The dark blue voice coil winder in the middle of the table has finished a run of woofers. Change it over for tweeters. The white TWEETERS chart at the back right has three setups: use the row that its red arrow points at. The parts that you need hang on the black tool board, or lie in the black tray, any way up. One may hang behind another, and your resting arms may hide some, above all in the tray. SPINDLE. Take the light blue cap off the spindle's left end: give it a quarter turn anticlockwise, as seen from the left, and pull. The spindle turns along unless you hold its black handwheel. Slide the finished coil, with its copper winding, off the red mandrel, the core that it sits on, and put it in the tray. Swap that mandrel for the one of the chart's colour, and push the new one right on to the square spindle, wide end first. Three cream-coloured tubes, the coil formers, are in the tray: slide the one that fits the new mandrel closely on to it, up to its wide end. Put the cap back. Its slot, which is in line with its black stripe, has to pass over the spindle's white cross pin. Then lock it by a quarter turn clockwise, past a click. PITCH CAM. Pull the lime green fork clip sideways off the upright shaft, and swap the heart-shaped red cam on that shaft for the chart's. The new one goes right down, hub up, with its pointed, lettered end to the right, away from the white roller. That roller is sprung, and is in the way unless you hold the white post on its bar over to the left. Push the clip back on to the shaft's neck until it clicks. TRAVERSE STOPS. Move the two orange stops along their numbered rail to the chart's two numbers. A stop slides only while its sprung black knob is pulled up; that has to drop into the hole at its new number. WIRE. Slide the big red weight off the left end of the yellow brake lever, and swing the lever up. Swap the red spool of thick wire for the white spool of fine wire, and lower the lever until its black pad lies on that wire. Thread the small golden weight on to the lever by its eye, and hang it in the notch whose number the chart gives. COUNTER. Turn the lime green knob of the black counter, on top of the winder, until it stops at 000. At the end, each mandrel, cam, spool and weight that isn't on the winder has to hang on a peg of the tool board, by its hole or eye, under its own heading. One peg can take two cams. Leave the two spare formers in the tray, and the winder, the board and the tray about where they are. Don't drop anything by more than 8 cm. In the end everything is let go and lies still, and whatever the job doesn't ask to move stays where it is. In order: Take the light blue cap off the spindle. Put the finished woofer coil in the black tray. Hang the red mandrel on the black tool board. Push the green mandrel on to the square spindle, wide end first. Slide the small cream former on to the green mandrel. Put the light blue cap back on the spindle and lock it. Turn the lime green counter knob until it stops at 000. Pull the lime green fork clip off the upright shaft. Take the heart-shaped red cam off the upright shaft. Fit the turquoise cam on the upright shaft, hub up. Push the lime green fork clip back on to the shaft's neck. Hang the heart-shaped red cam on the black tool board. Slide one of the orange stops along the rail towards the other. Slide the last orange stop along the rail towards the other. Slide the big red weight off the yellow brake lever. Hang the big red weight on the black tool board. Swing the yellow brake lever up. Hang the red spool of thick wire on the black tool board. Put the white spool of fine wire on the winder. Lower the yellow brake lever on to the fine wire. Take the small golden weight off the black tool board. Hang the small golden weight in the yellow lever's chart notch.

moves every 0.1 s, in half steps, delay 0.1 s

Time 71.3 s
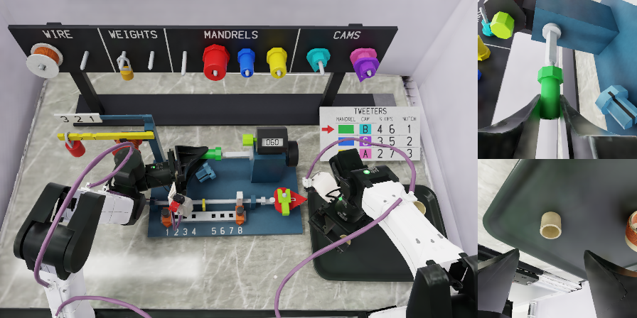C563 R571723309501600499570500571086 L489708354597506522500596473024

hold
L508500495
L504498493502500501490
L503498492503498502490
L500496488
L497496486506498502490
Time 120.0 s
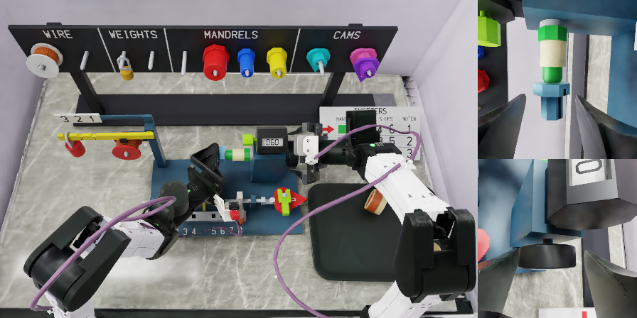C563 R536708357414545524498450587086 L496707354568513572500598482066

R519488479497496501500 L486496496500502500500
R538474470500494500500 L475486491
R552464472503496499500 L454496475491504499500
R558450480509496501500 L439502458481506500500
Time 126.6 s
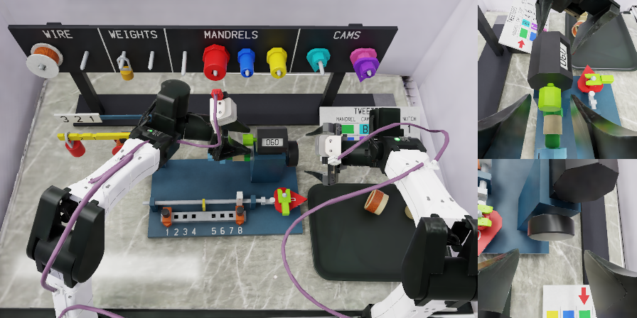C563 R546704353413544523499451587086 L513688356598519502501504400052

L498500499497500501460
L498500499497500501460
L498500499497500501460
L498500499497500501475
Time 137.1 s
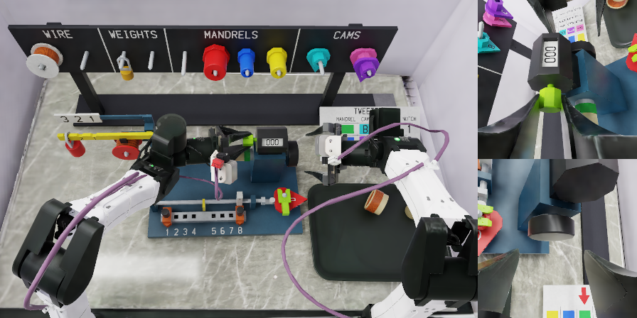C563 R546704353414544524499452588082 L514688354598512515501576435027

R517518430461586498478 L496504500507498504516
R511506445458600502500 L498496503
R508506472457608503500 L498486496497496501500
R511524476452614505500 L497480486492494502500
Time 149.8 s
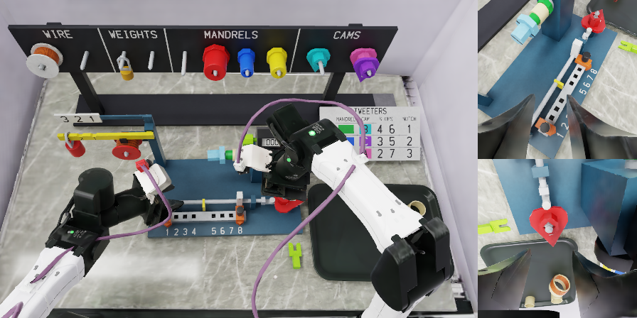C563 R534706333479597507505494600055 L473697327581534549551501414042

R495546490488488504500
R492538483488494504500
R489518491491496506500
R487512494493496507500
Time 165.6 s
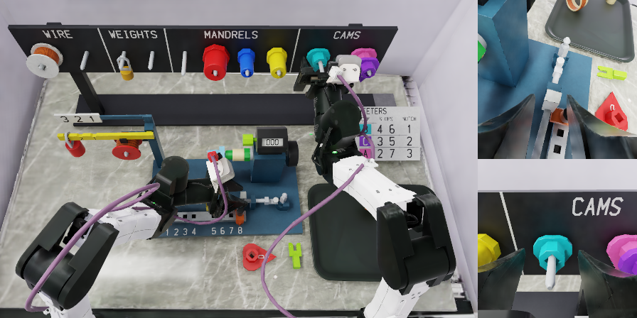C563 R551665396498476597600499502070 L511715333596522519522485404042

hold
hold
hold
hold
R500500500500502500460
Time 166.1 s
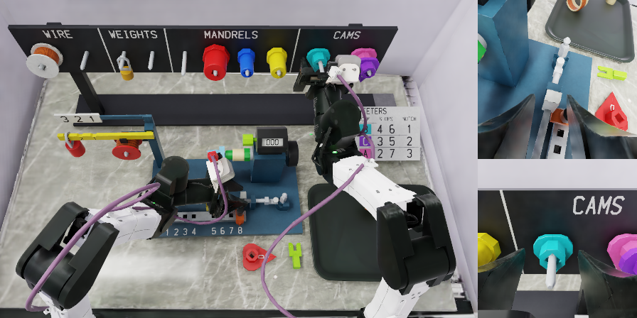C563 R550665396498476597600499502070 L511716333596522519522484404042

R500500500500502500460
R500500500500502500460
R500500500500500500468
R498500499500500500471
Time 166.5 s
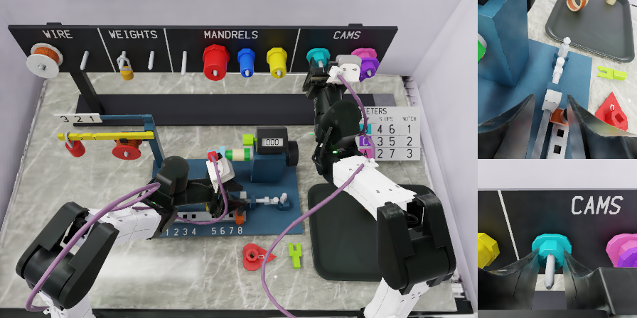C563 R551665396499476597600499501030 L511716333596522519522484404042

R498500499500500500471
R498500499500500500471
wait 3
R503500499
R500494474503502499490
R498490448
R499488428
R503488418
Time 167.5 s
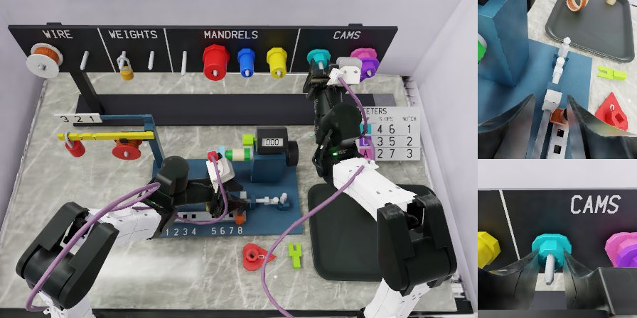C563 R551665394499475597600500501030 L511716333596522519522484404042

R504490419499504497490
R504492424
R503498426498504496490
R503502426496504495490
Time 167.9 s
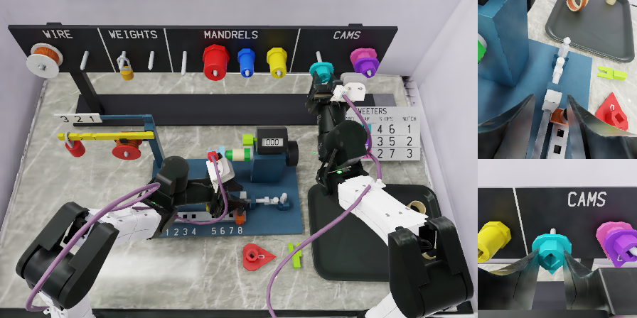C563 R551664383499475597600500501030 L511716333596522519522484404042

R494518425489494488490
R483534423480484483490
R481552404467466469490
R477566388458450458490
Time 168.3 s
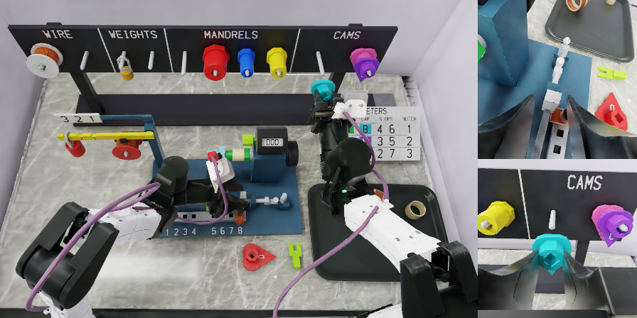C563 R551668373496482598600495503030 L511715333596522518522484404042

R478576372452442452490
R483584368449438450490
R481582371447438449490
R479580374448436447490
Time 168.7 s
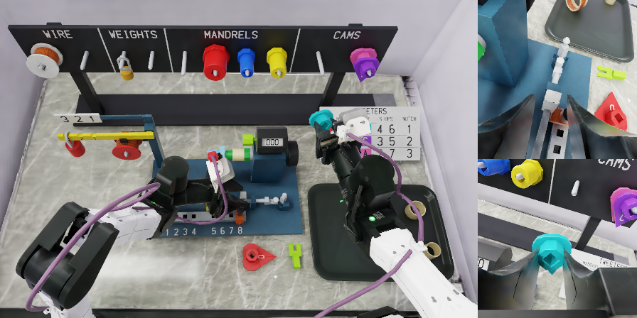C563 R550673356472503596594479528030 L511716333596522518522484404042

R474584381447436446490
R476576387448436447490
R468572398448434447490
R466578404447432446490
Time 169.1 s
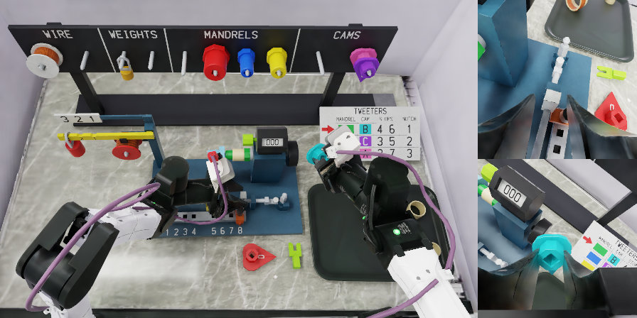C563 R548683341452535581575469558030 L511716333596522518522484404042

R464580420445430445490
R464586431442430443490
R460586441439428439490
R462578449440428438490
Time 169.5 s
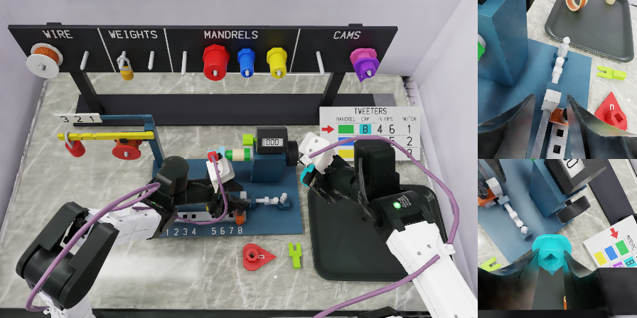C563 R544692333446566552547472584030 L511716333596522518522484404042

R461568461443430441490
R463564469444432443490
R468550479458444454490
R472536489471456467490
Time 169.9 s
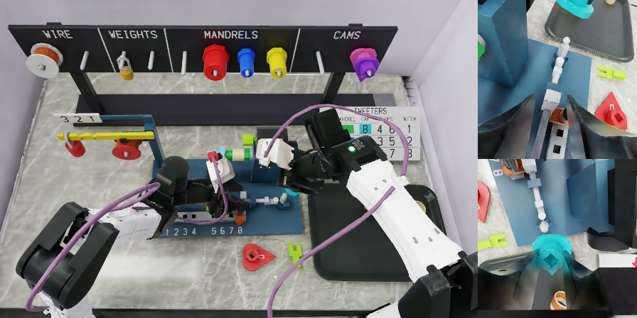C563 R535702333456589515511488599030 L511716333596522518522484404042

R488542485483472482490
R497550486491484492490
R505538482491494496490
R505524482489500498490
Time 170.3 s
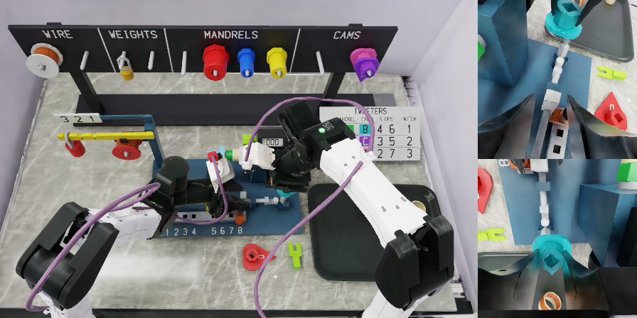C563 R532708334464593503497496600030 L511716333596522518522484404042

R503508488493502500490
R502506489494502501490
R500506488494500501490
R500506488494500501490
R499506487494500501490
R500506488494500501490
R499506487494500501490
R500506488494500501490
R500506488494500501490
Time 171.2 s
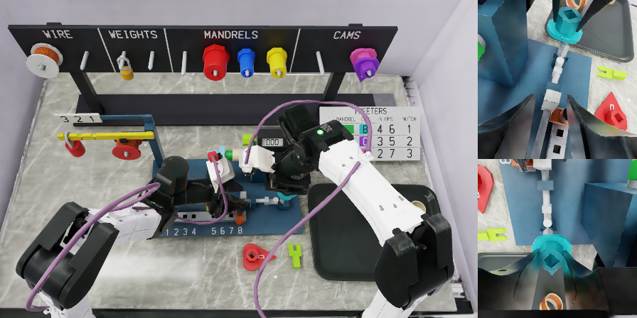C563 R532710333464593502497497600030 L511716333596522518522484404042

R499502490
R498500492
R499500494
R502500494
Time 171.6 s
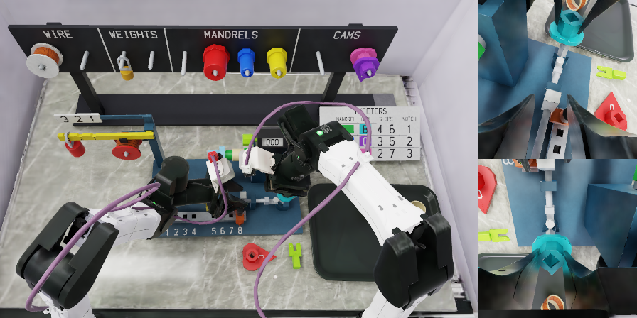C563 R532710333464593500497499600030 L511716333596522518522484404042

R502500497
R502500497
hold
hold
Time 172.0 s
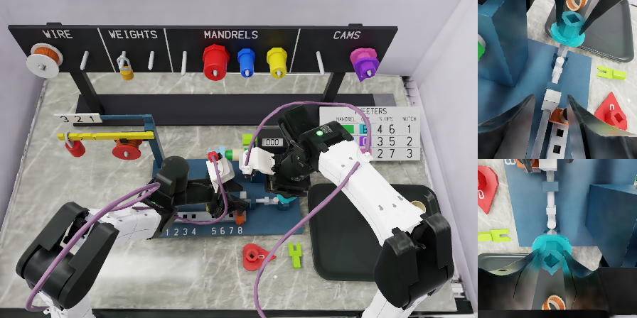C563 R532711332464593500497499600030 L511716333596522518522484404042

hold
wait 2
R499500502 L500500500500500500460
R499504502 L500500500500500500460
R499508502 L500500500500500500472
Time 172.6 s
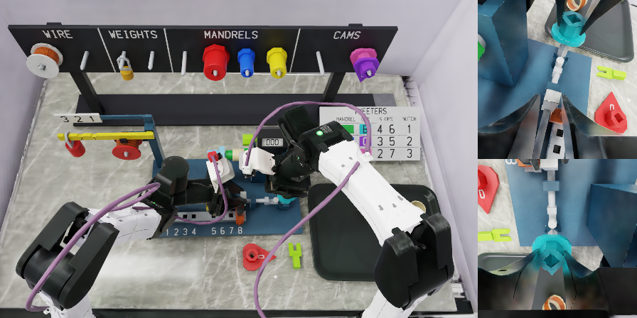C563 R532711332464593499497500600030 L511716333596522518522484404026

R499510502 L499500502500498500479
R498514503 L496500500500498500479
R497514505 L491500499500500500479
R496514509 L484500499
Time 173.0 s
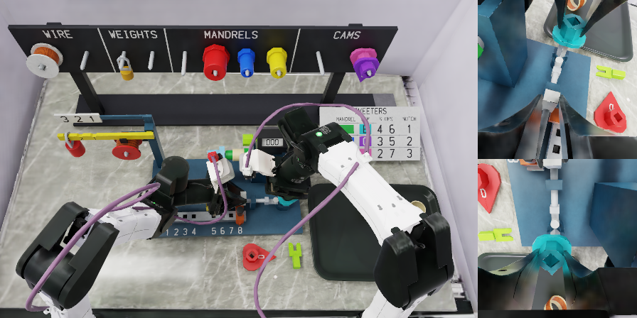C563 R533712331464593498497501600030 L511716333596522518521484404023

R497514508 L482500495
R498512506 L480500494
R500514504 L476500494
R501516503 L473500494
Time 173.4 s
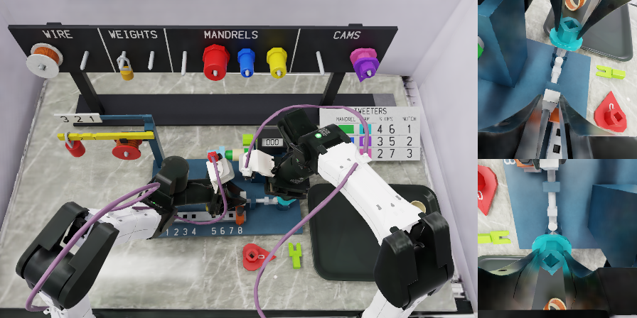C563 R532713332463593499497500600030 L511716333596522517521484403023

R501516503 L473500494
R500518504 L473500494
R500518504 L474500495
R500520507 L477500495
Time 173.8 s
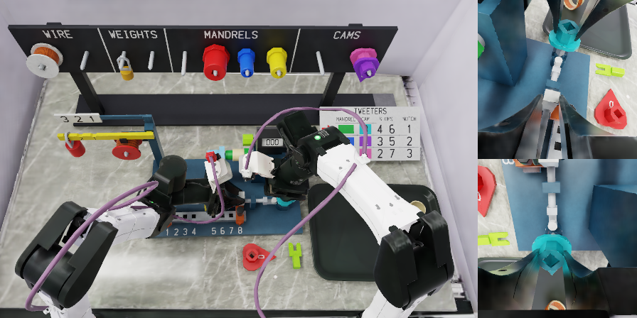C563 R532715332463593499497500600030 L510716333596521516519485403022

R500524507 L479500496
R500526507503500499490 L479500496
R500528507 L479500496
R500528507 L482500495
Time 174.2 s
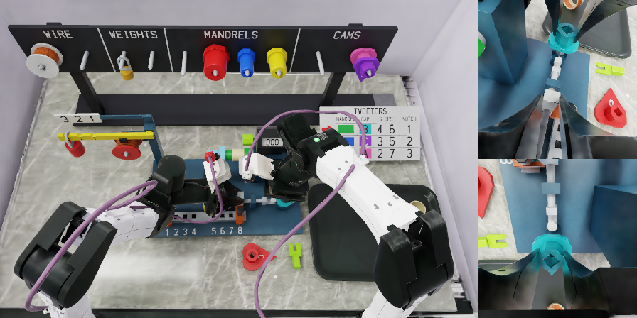C563 R532717332463593499497499600030 L509716333596521516519485403022

R500526507 L489500495
R498524506 L496502495
R500526504 L500500496
R501528503 L502500497
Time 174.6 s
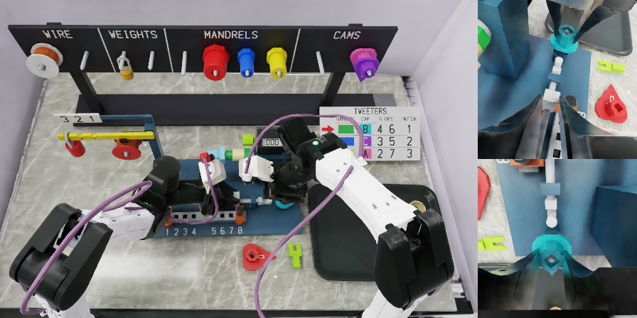C563 R532719332463593500497499600030 L507716333596521517520486403022

R503528502499500497490 L502502497
R502522501
R502518501 L502502497
R502516501 L502502497
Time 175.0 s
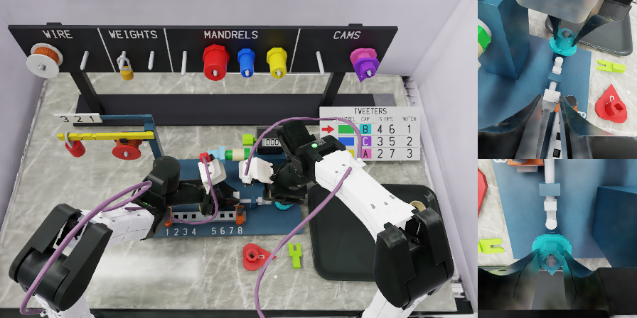C563 R532721332463593500497499600030 L507716333596521517521486403022

R502516501 L502500497
R502514501
R502514501
R502512501
R502508501
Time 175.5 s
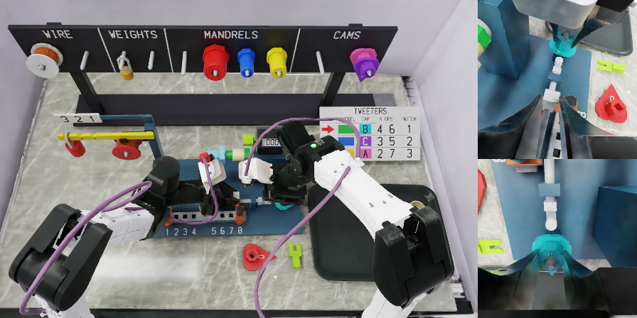C563 R532722332463593500497499600030 L507716333596521517521486403022

R502504501
R502504501
R502504501499500497538
R502504501499500497538
R502504501499500497536
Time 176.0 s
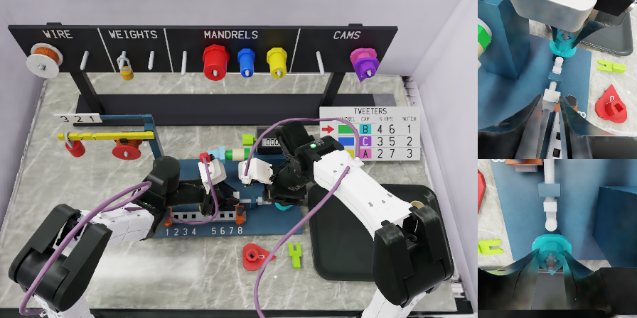C563 R532723332463593499497500600048 L507716333596522518521486403022

hold
R501496503
R501494503
R501494503
